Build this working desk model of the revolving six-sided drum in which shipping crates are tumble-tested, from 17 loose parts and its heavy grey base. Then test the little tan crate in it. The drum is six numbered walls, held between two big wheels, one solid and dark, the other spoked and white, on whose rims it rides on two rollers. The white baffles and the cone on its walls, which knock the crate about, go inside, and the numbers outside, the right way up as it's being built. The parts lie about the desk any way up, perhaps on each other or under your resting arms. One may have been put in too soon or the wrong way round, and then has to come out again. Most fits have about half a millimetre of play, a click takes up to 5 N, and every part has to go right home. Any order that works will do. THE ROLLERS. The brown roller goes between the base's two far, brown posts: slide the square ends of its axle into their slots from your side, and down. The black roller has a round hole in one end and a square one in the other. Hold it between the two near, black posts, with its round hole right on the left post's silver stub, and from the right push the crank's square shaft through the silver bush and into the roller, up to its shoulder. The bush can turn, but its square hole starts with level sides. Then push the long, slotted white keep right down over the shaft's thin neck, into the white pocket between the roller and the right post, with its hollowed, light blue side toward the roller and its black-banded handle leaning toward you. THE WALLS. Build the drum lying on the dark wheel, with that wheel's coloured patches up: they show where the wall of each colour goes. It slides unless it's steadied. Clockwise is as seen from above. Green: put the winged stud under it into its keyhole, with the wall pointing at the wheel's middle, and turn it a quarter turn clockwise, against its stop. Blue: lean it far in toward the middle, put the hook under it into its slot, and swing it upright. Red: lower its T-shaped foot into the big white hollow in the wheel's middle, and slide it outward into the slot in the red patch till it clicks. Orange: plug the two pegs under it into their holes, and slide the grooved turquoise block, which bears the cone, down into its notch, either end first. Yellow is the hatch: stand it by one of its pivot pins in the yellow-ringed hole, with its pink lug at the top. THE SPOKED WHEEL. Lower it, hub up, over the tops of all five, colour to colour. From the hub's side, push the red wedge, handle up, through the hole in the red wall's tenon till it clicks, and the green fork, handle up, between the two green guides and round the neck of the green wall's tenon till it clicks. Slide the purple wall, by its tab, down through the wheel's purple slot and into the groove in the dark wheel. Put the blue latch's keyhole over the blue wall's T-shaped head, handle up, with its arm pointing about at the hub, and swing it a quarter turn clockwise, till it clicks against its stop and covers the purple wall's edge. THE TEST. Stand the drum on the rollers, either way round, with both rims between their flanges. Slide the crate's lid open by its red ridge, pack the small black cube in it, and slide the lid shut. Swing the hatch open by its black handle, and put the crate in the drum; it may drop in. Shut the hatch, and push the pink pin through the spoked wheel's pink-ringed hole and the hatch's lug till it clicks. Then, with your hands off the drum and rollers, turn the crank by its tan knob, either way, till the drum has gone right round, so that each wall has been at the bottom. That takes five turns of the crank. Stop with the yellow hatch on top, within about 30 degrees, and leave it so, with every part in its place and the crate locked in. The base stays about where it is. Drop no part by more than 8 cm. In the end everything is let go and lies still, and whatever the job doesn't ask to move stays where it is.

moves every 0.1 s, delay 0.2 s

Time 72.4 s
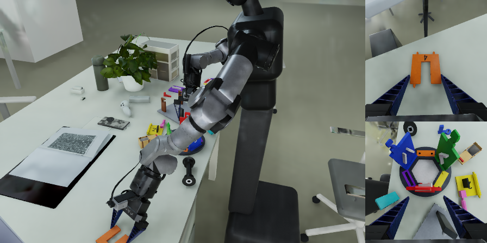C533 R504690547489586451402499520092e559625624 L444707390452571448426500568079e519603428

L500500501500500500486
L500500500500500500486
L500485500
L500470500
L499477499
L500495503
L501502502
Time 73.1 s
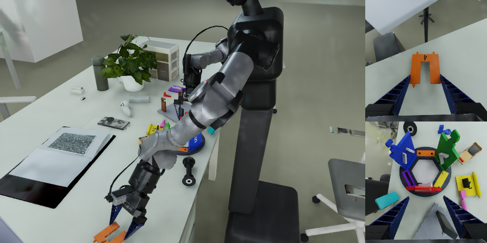C533 R504690547489586451402499520092e559625624 L443699389452570448427500568079e520598426

hold
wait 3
L507496513505500499490
L513492527511499497490
L518486543518498495490
L522484554521498495490
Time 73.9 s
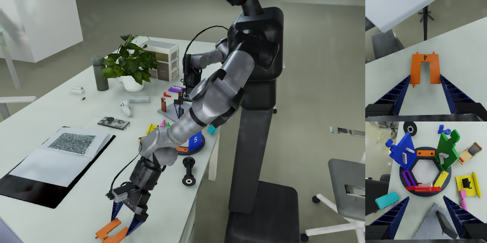C533 R504690547489586451402499520092e559625624 L447698395454575453426496567079e521592423

L523482558522498494490
L525484559522498493490
L523483557522498493490
L523484558522497492490
L523484557521496491490
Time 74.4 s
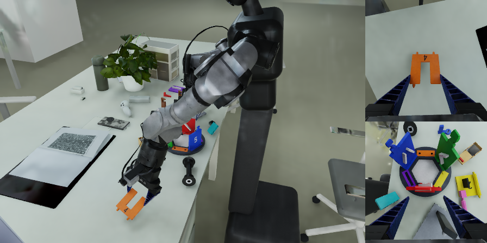C533 R504690547489586451402499520092e559625624 L459690423466593485420481557079e523575419

L523484558521497491490
L522484557520496490490
L523484556519496489490
L524484556519496488490
L524484555519496488490
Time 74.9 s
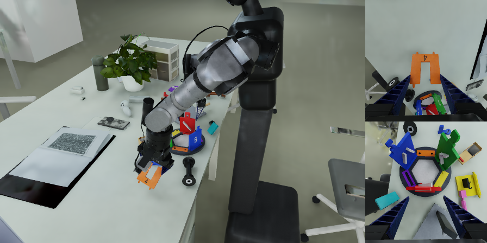C533 R504690547489586451402499520092e559625624 L472683453484597520412477542079e524568419

L525486555519496487490
L526487556519497486490
L526494556518497486490
L525501556518497485490
L524515553517497485490
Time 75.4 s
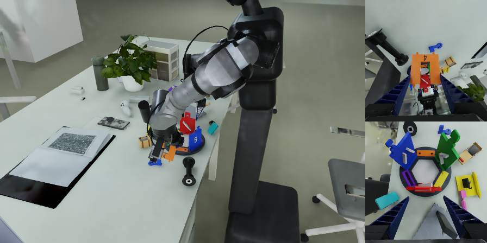C533 R504690547489586451402499520092e559625624 L485676482504586551405487529079e523574420

L521525550515498486490
L514523533510499490490
L506517516505499495490
L500509504
L501503502
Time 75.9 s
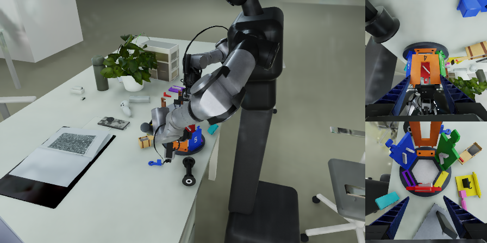C533 R504690547489586451402499520092e559625624 L494685503518570569403501525079e520593423

hold
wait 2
L501501505
L503501509
L504500510
L503503505
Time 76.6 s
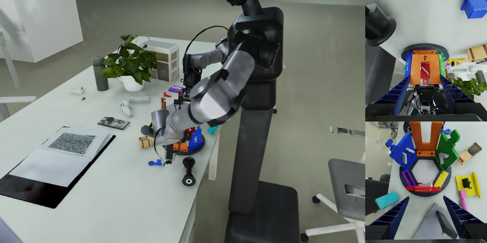C533 R504690547489586451402499520092e559625624 L495687504518570569403501524079e520596424

L501506502
L500505500
L500504499
L500505499
L500507500
